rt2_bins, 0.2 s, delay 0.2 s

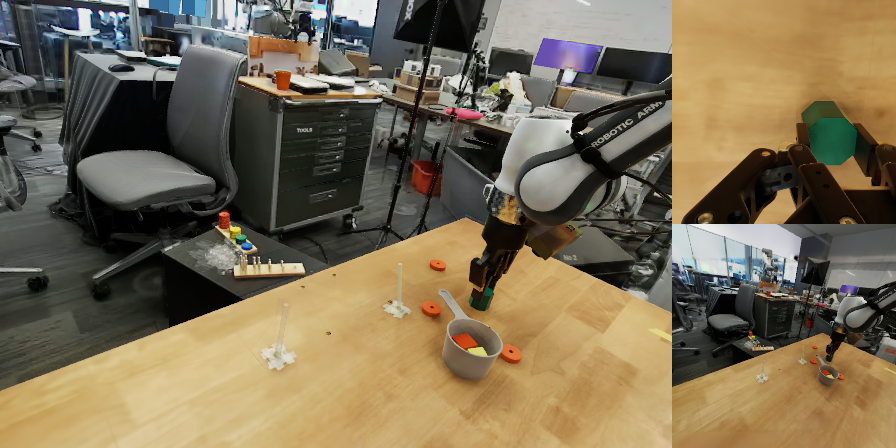R 662 -99 35, 0 0 -100, -4 100 0, 37. Camera 383 568 464, 66 -60 -45, -62 -78 13

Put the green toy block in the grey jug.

0 127 128 129 128 128 130 253
